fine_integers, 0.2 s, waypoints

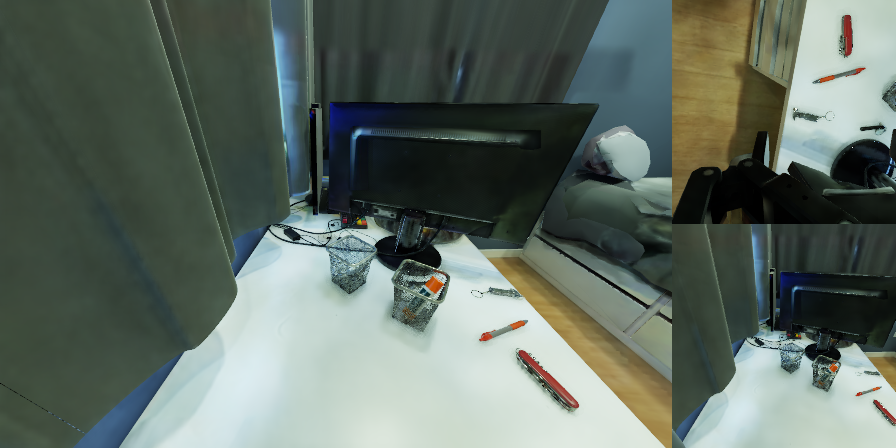R 475 -104 371, 1 28 -96, 25 93 27, 88. Camera 423 550 402, 80 -37 -47, -40 -92 3
47519,-10370,37109,-3972,-30598,-4329,8778

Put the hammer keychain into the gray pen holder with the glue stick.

49752,-10255,30109,-13088,-27661,-6720,8778
